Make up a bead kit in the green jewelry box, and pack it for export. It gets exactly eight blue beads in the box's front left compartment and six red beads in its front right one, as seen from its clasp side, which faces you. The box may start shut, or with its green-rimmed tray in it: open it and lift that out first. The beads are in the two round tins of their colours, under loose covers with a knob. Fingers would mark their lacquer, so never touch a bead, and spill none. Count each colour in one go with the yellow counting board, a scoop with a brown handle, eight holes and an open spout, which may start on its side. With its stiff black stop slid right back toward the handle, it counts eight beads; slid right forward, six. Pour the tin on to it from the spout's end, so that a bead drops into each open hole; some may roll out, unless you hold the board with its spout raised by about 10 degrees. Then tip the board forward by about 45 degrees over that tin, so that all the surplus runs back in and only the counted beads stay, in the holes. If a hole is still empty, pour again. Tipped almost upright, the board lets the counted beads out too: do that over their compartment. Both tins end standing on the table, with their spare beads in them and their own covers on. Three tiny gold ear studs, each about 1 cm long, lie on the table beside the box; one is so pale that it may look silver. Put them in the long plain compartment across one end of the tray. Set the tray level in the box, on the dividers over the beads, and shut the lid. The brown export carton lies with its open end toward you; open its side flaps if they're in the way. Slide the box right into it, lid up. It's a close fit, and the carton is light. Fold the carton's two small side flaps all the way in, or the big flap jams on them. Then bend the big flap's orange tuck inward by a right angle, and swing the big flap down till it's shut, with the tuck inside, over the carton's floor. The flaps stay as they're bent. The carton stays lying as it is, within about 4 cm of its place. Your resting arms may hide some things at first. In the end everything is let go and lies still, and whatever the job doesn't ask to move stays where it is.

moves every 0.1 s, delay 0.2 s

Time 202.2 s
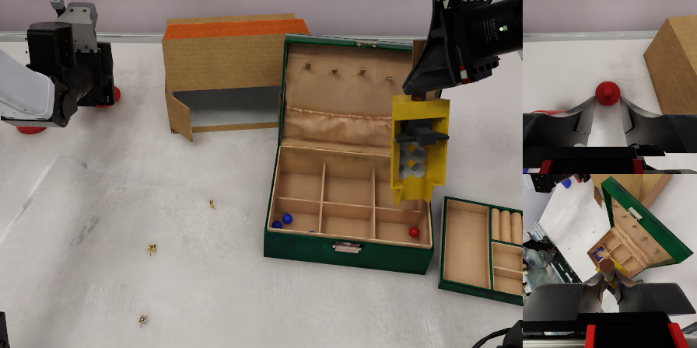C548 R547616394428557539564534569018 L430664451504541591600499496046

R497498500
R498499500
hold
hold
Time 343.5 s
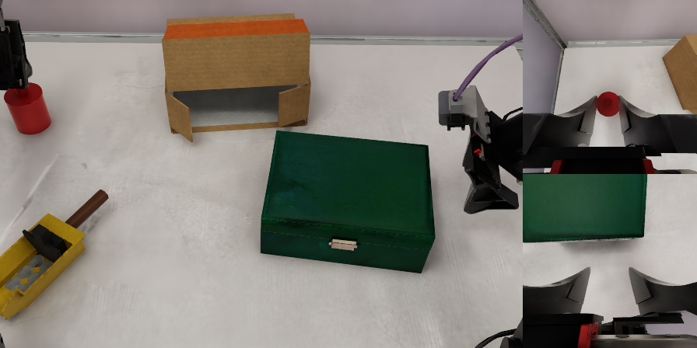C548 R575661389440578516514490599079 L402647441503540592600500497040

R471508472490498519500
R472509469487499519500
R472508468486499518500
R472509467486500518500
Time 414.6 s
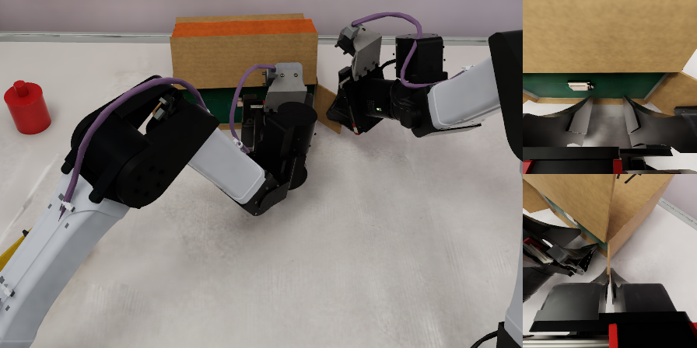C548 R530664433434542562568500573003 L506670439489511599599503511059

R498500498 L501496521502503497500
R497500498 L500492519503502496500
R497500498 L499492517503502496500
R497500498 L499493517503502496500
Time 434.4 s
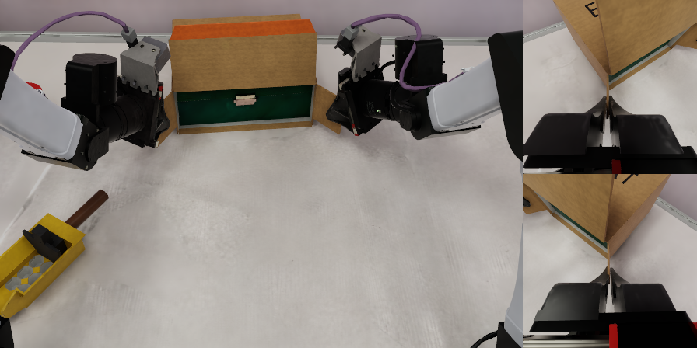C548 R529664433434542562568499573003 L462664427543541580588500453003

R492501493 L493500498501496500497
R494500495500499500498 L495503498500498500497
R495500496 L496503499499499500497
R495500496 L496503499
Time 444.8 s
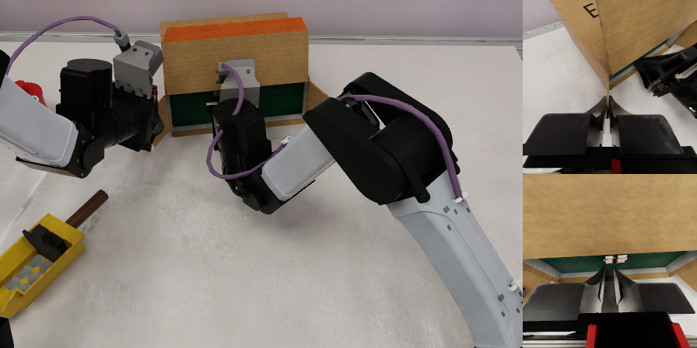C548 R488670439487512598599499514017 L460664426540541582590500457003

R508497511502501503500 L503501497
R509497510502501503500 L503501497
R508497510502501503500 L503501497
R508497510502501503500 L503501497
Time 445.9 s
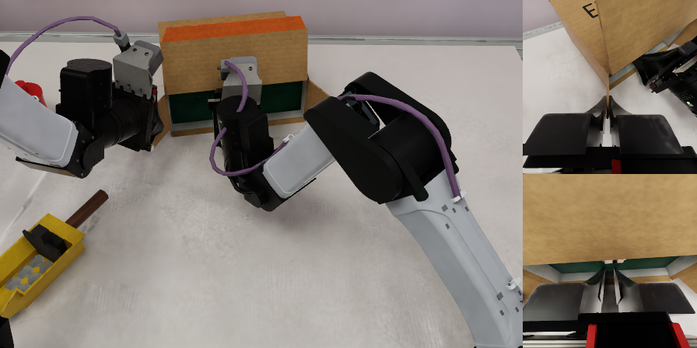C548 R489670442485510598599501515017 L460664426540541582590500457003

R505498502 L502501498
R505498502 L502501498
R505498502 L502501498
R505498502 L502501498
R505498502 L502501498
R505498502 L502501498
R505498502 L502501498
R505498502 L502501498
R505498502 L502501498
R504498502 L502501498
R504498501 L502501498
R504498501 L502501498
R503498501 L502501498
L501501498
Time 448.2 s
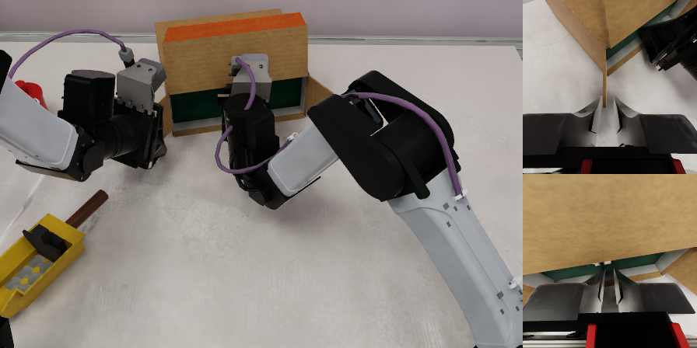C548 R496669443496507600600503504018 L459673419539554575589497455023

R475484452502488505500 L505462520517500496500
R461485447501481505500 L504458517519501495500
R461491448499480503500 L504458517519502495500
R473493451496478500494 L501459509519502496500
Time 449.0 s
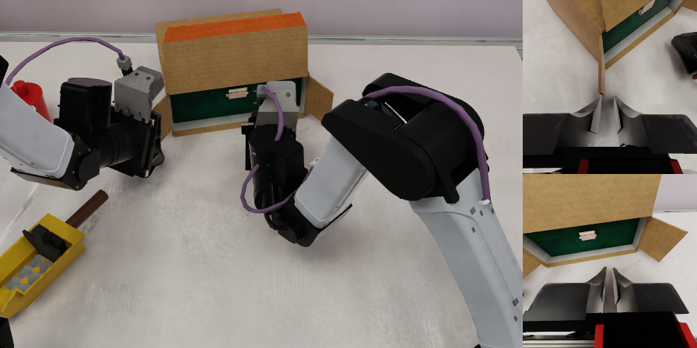C548 R505667424491510599600501509012 L458672415540552575589498454023

R512500466487473494500 L486466503514490495500
R500506468488475494500 L489466509514491495500
R498510468486473493494 L489466509514486494486
R498515466484470492494 L490468507513482495486
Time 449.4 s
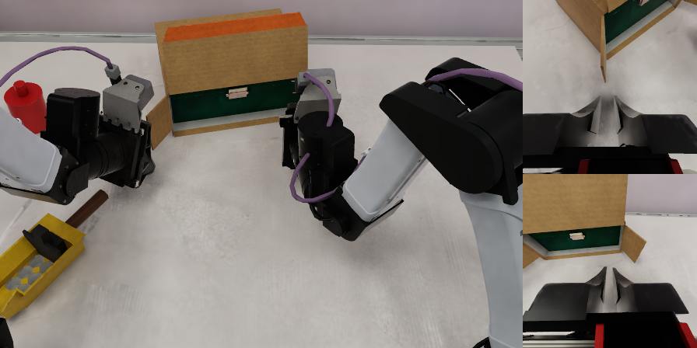C548 R519660422483514597599501517012 L454671410536552577591499458023

R502521464483469491500 L490470503512480495490
R511519470482468491496 L492472499510478496490
R509518473481465492500 L494475496509477496490
R496520471482467494500 L494478498508480496495
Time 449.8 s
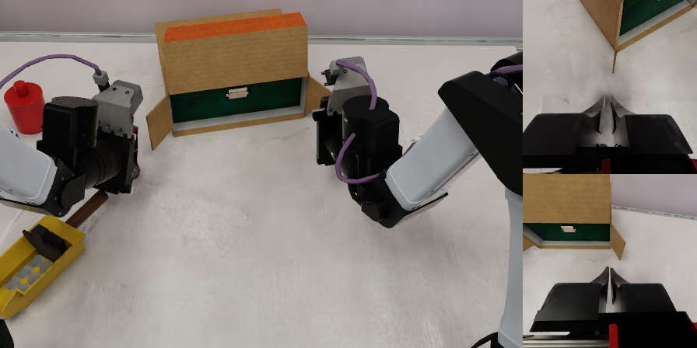C548 R527659421474522594596498527002 L451671408526552581595500469007

R495524475482468495500 L496478502509484496500
R490524480482469498500 L499476508510489495500
R489521485484470499500 L502476509510492495500
R490512492488477501500 L504475510511495494500
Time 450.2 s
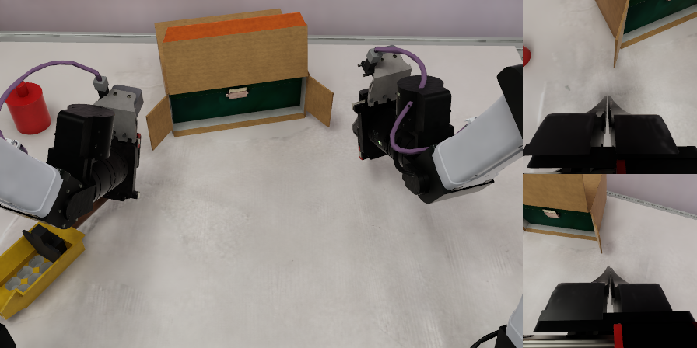C548 R539662422464534587591495540000 L451670404514553584598502482000

R483512491490480502500 L505475511511498494500
R476514489491482502500 L505474513511499494500
R474513489492484503500 L506474513512500494500
R476511489493486503500 L507474513512500494500
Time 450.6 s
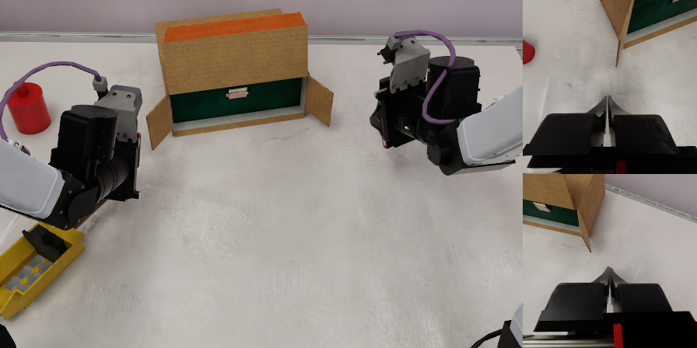C548 R547661427457539582588496548000 L451670403511553584599503485000

R475509489493487503500 L508473513512501494500
R474509489493487503500 L508473514512501494500
R473509489493487503500 L508473514512501494500
R474510489494487504500 L508472515513501494500
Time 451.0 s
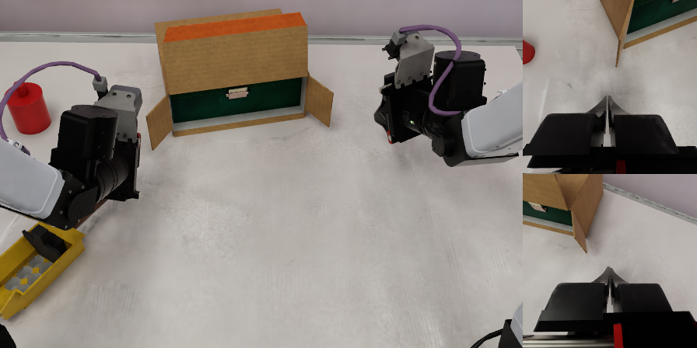C548 R549660429458539582588496548000 L451670403511553584599503485000

R474511489494488504500 L509472515513502494500
R472512487493487504500 L508472515513501494500
R470510486494487504500 L508472515513501494500
R468509485494487504500 L508472515513501494500
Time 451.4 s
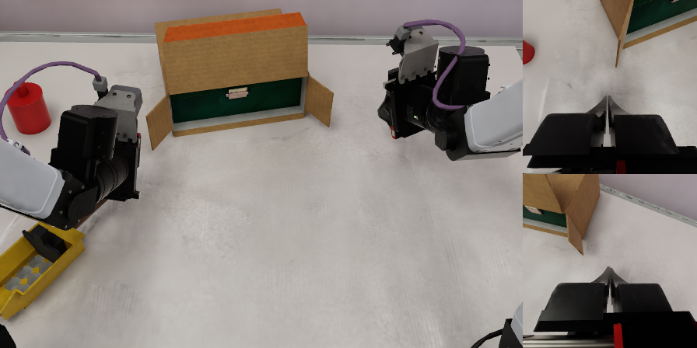C548 R551660431458539582588496547000 L451670403512553584599503485000

R468510484494487503500 L508472515513501494500
R468510483494487503500 L507473514512501495500
R468510484494487503500 L507475513511501495500
R471509485494488503500 L505480511509500496500
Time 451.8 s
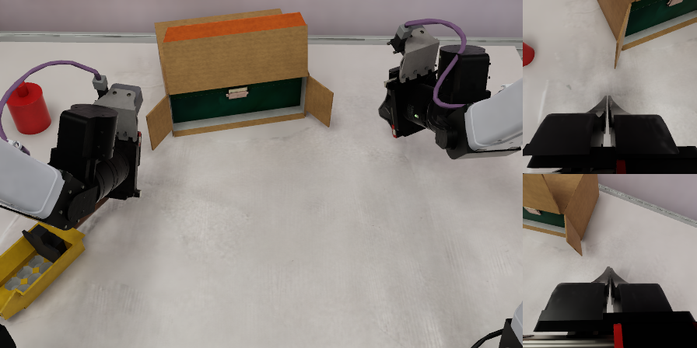C548 R551660431458539582588496547000 L451669404513551585599502484000

R475507487496489503500 L504486508507500497500
R481504491497492503500 L502492505505500498500
R490501495499495502500 L501496503
R497500498
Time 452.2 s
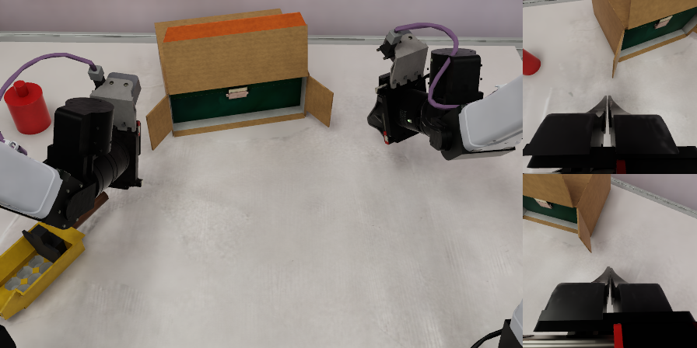C548 R544663428450542576584501555000 L453663407515543589599500484000

hold
L499502499
R502500501 L499503499
R502500501 L499503499
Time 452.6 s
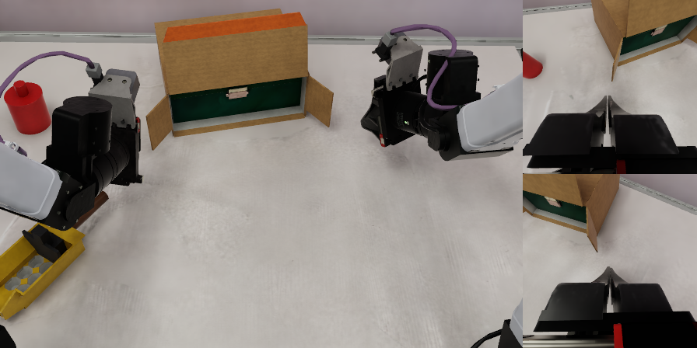C548 R543663427448542574582502557000 L453662408515541590599499484000

R502500501 L500503499
R502500501 L500503499
R502500501 L500503499
R502500501 L499503499
L499503499
R502499501 L499503499
R500504503498502499500 L502503504498502501500
R498509505495503499500 L503503508498505502500
R494509514495503499500 L502505516497505502500
R490507520495503499500 L500503526498505502500
R486504525496502500500 L497499534499502502500
R485502526497502500500 L495498535
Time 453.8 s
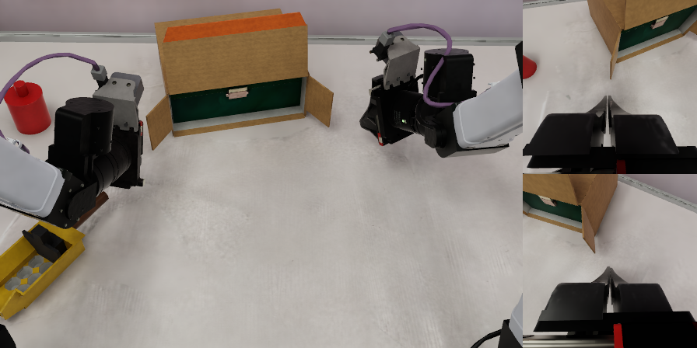C548 R543664430449544574583502556000 L453665408518545588598500481000

R484498523499503501500 L498496531500496500500
R482494518501504502500 L500495526501492499500
R479490507502504503500 L508495518501492499500
R476486500504503503500 L514494512501492498500
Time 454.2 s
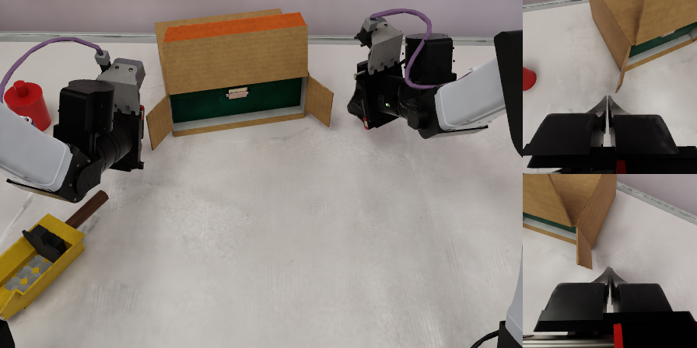C548 R537664439449543575583501556000 L452666418516546587598500481000

R476486497504503503500 L521493509502494498500
R476487495504503503500 L524491509503495498500
R477491493503503504500 L525484515507495496500
R477494492503503504500 L528476519511496494500
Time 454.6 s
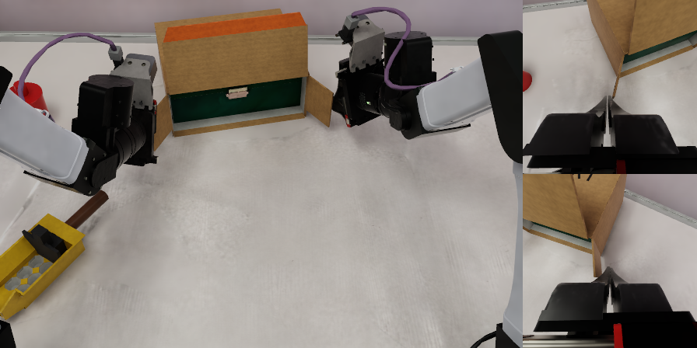C548 R531663439449542575583500556000 L457666419513546588599501484000

R476495491503503505500 L528476521512497494500
R476496492504503505500 L527476521513497494500
R476495495505502506500 L525477522513498496500
R476494498506502507500 L523479522513498497500
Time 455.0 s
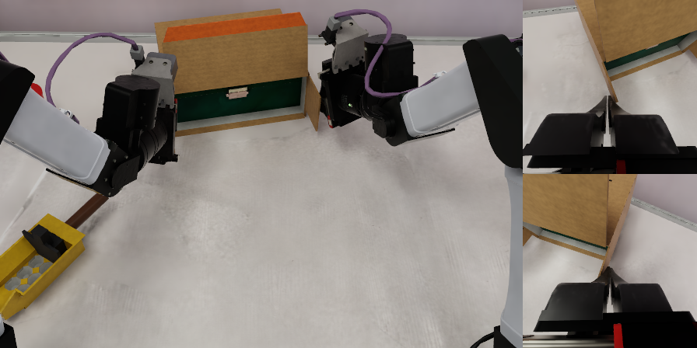C548 R523661437449538577583500555000 L465665421514542590599501485000

R476495501506501507500 L521479524513499497500
R476495503506500507500 L519479525514500497500
R478496504505499507500 L517480525513501497500
R480494506505499506500 L516481525512501497500
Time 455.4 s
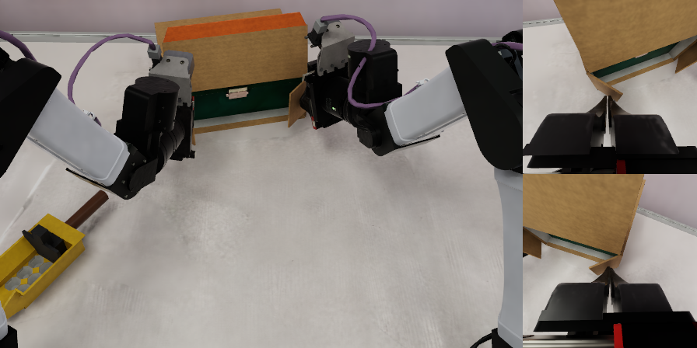C548 R517661437447532579583500555000 L471665425514537592599501484000

R484492509505498506500 L514482523511502497500
R486488511506498505500 L513482522510503497500
R488486512506498505500 L510482520509503497500
R488486511506499505500 L508482521509503497500
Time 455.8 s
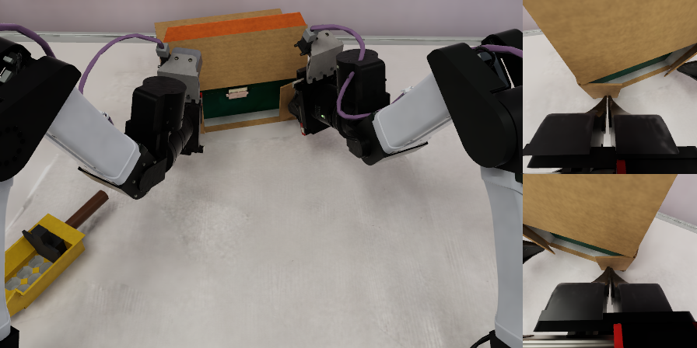C548 R513664438446530578582501557000 L473665429515532594599501484000

R489486511506499505500 L507482521509502497500
R489487511505499505500 L505483521508501497500
R490489508504499504500 L502486518507499497500
R492491506503499503500 L499488515505498498500
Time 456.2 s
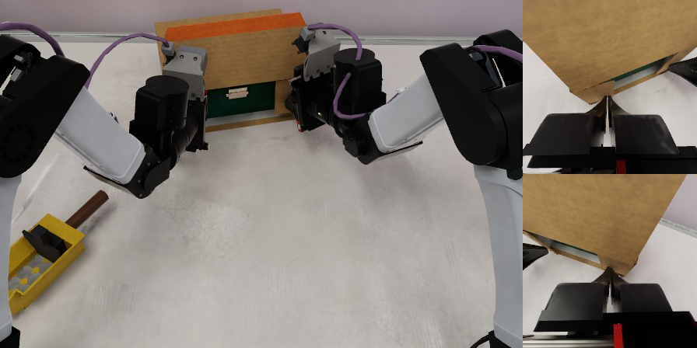C548 R512664440445528579582500557000 L475665431518529594598501481000

R494492503502499502500 L498490511504498498500
R495492502 L498492509502498499500
R495492502 L498491509503498499500
R494492502 L498491509503498499500
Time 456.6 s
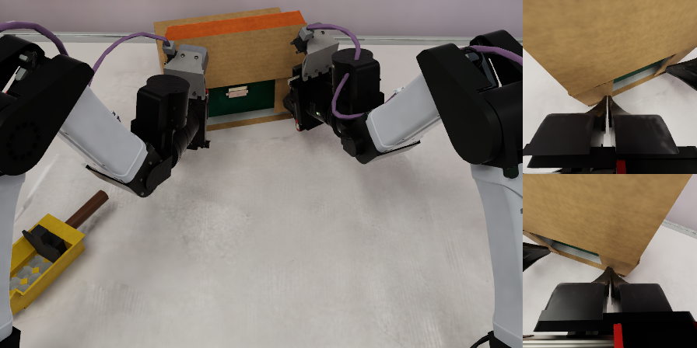C548 R511664441445527579582500557000 L475665432518528594598500481000

R496485499504498503500 L497485506505496497500
R497479496507497504500 L495479502507494495500
R503479487507497504500 L493479491507494495500
R509481479507497504500 L492480481507494494500
R511483479505498503500 L493479483507495494500
R511480480505499503500 L498474486507496494500
R510476485505500503500 L500473490508497494500
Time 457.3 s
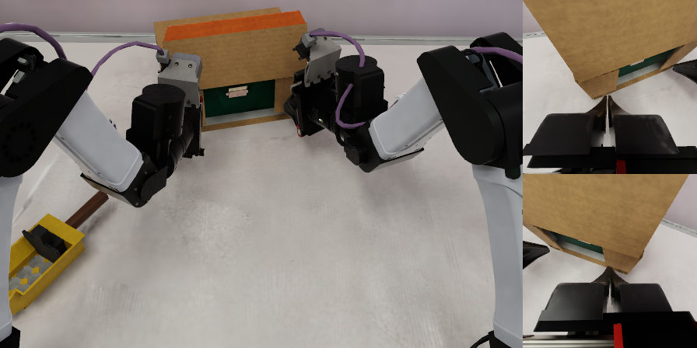C548 R512665436442526577580501560000 L472667427515529594599501484000

R512479485505500502500 L498477488506497495500
R512482487504500502500 L498480489506497495500
R511486490502501501500 L499483493504498496500
R512491492 L500485496504499497500
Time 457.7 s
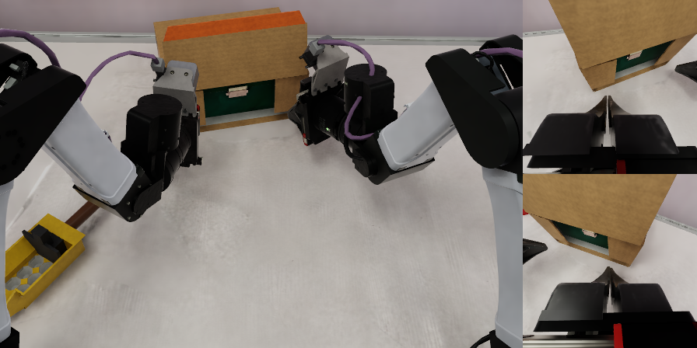C548 R513663432441524577580501560000 L472665422515527595599500484000

R511493493500502500500 L500488497503500498500
R512495493499503500500 L501490497502500498500
R512496493498503500500 L502491496501501499500
R511494494499503500500 L503489498
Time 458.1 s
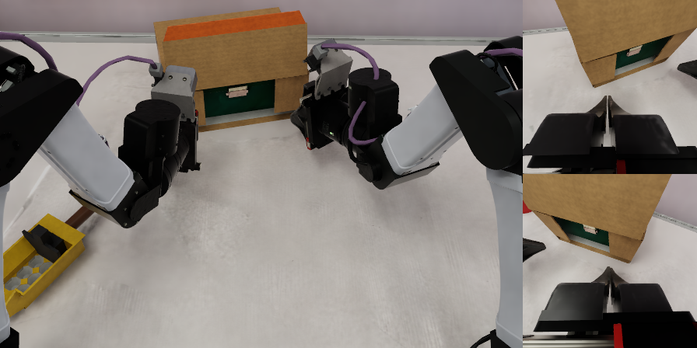C548 R514664431441524577580501560000 L472666421515528595599501484000

R511494496 L503488499
R510494496 L502489499
R510494496 L502490499
R510494496 L502490499
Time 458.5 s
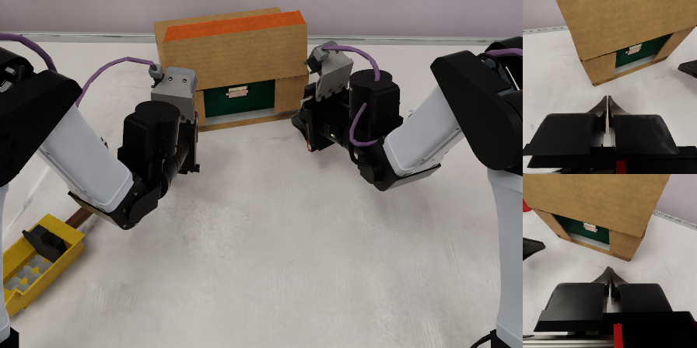C548 R515664430441525577580501560000 L472666420515528595599501484000

R510494496 L502489500
R509494498 L502490500
R506496500 L501494500
R503500500
R502505499 L500502500
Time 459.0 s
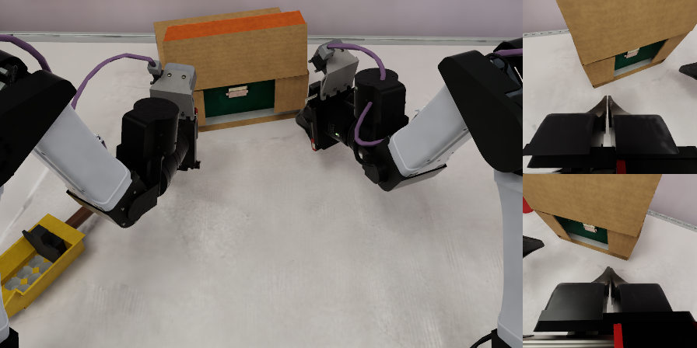C548 R517661429442524578581501559000 L472662420516526595599500483000

R501505498 L500502500
R500503499 L500502500
L500502500
hold
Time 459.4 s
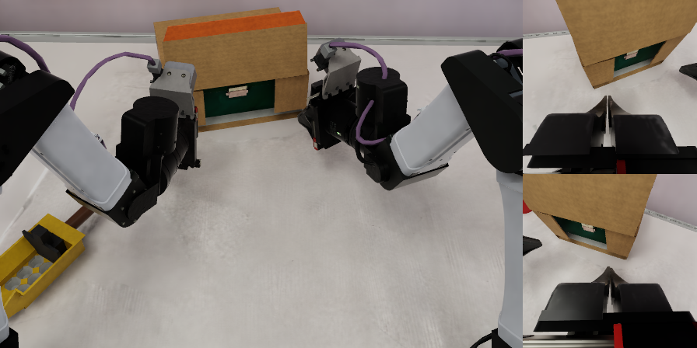C548 R517662429443525578581501559000 L472663420516526595599500483000

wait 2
R493494502499501502500 L499499493498507502500
R488489503499503503500 L498497487495515505500
R472475504501501505500 L491478484497521504500
R457459507505499507500 L486455486500524501500
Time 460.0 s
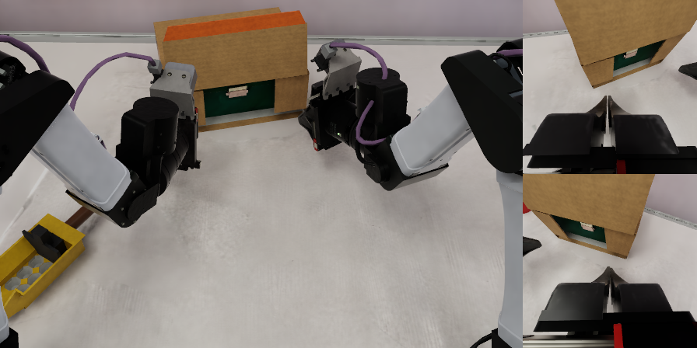C548 R518663429445527579582503557000 L473664418520529594598500479000

R442445509510495508500 L482436495506525498500
R437439510512494509500 L484432500508526497500
R441440509512494508500 L487447505507527497500
R445443508511495507500 L489459510505528498500
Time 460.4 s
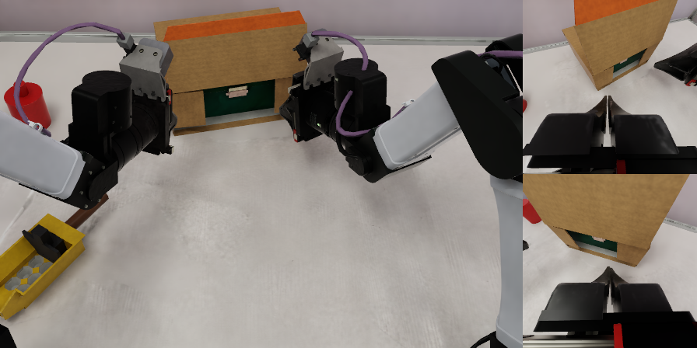C548 R507656430442522578581505559000 L467648416535524590593498464000

R456453506510495505500 L492463518506527498500
R466463504509495504500 L494463521508527498500
R477477502506496502500 L499471518507523498500
R486487502505497501500 L499478522507520498500
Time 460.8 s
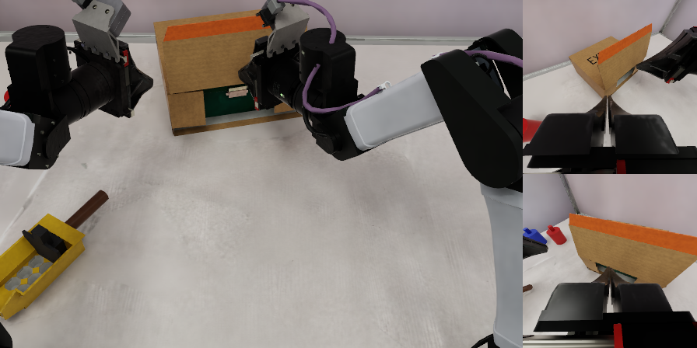C548 R491639432436508576577503564000 L459632422556515582583497444000

R489490501504497501500 L498482523508518498500
R490491501504497501500 L495480527509515498500
R490490500505497501500 L493480526510513498500
R490491501505497501500 L494483523508509499500
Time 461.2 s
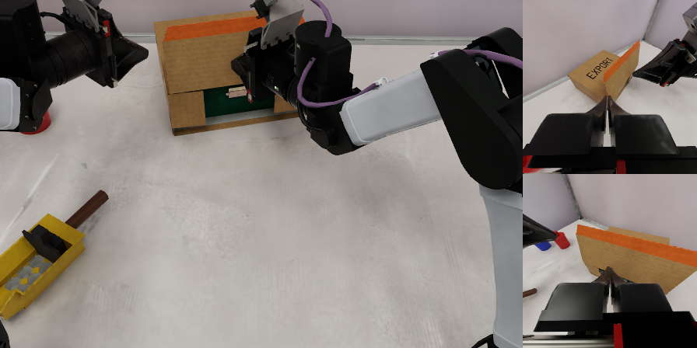C548 R490637432436506576576503564000 L458627428567510573574497433000

R490490501505497501500 L495487520507506499500
R490490501505497501500 L494492518504503500500
R490490501504497501500 L493496516503501500500
R490491501504497501500 L492497516
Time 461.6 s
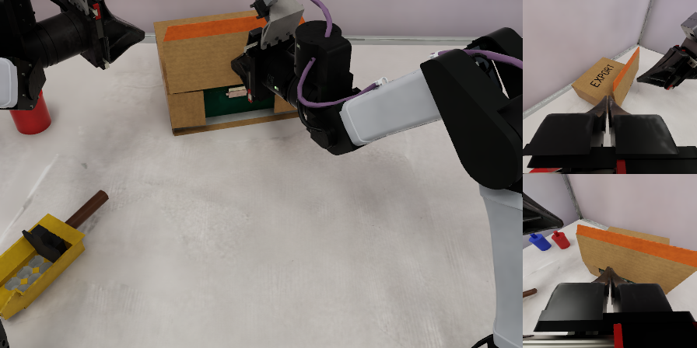C548 R490637432436506576576503564000 L457624434573505568568499427000

R491493500504497501500 L491498516
R493498499503498500500 L491499516
R496505499 L491500516501499500500
R499506500 L492499514
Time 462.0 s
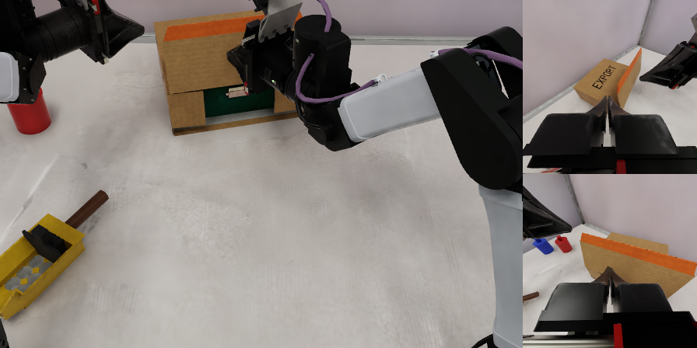C548 R488633432434501575575502566000 L456624438573504568568500427000

R501505500 L493498511
L493498509
L493499508
L494499507
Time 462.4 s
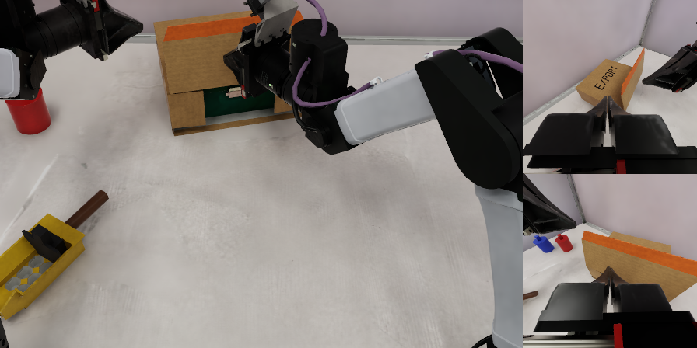C548 R488635432434502575575501566000 L456624439573504568568500427000

L495500506
L498501503
hold
hold
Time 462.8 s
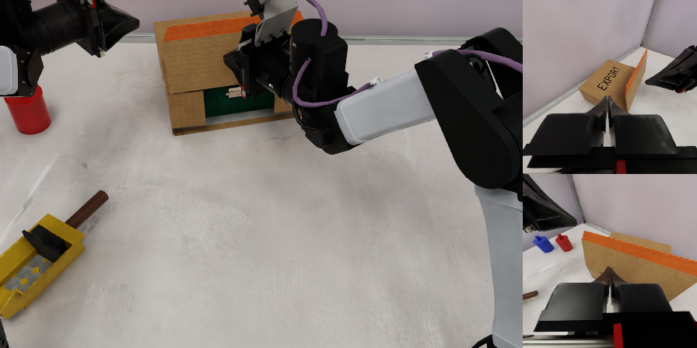C548 R488635432434502575575501566000 L454624441573504569569501427000

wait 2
R499504502498501499500 L502502504499498500500
R497507503497501498500 L504503508498496499500
R494509505497501498500 L511504511497496499500
R489511506496501498500 L517506512496496499500
R486513507496501498500 L523506511496497499500
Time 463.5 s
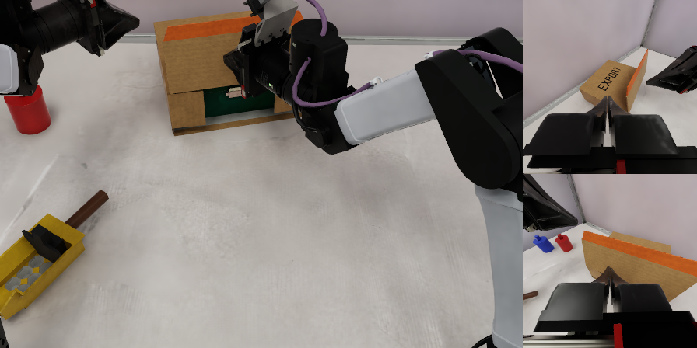C548 R487635433434502575575501566000 L454624443572504570570500428000

R485514507496501497500 L526504510497497500500
R486512507496501498500 L524503511498497500500
R487510508497501498500 L523501512499497500500
R488507507 L521497509501498499500
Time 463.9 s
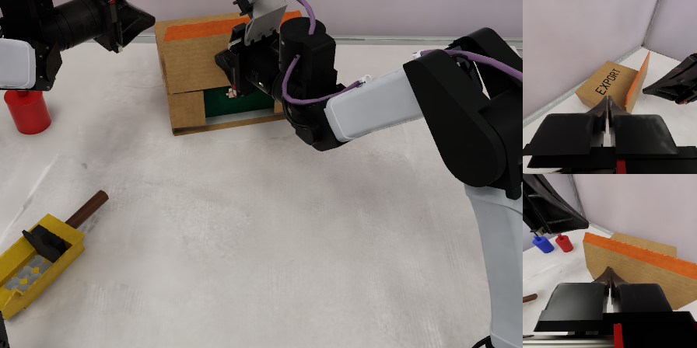C548 R484636434433503574574501567000 L460625445572505569569499428000

R489505506499501499500 L519493505503498499500
R493503504499500500500 L514490496504499499500
R496500503500500500500 L510485491506499499500
R498500502 L506486487506499499500
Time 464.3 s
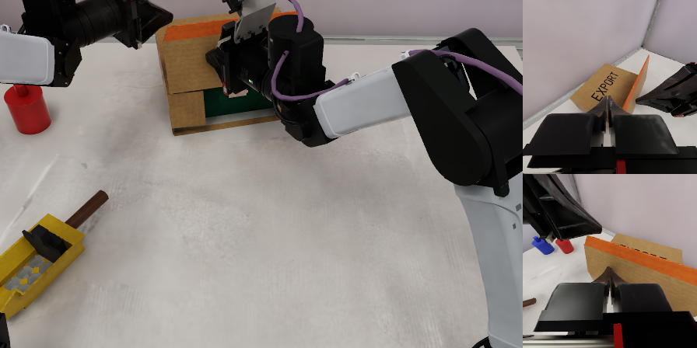C548 R480637436432503573573501568000 L467625447572505569569499428000

R498499502 L505488484505498499500
R499499502 L505488481505498499500
R499499502 L506485481506498499500
R498499502 L505484481506499499500
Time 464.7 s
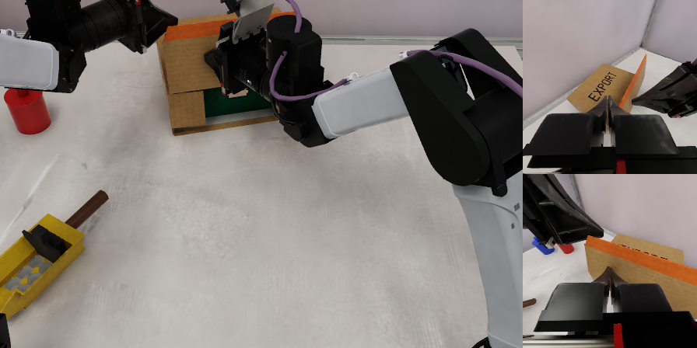C548 R480637436432503573573501568000 L468626445572505569569500428000

R498499502 L506486481505499499500
R499500502 L507490481505500499500
L509493479504501499500
R500502501 L511497480503502499500
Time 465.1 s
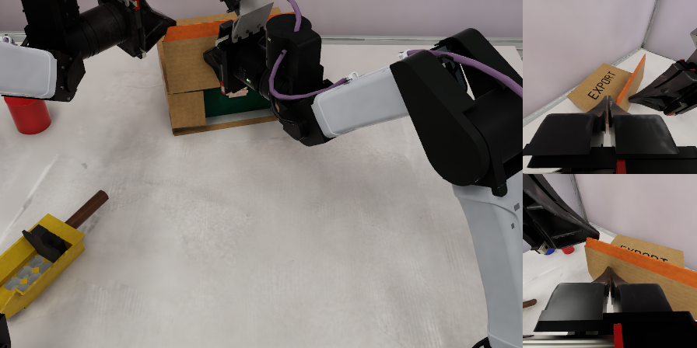C548 R480636436432503573573501568000 L467626443570503571571501430000

R501502501 L513500480502503499500
R501502501 L513500482501504499500
R501502501 L514503481500504499500
R501502501 L515505481499505500500
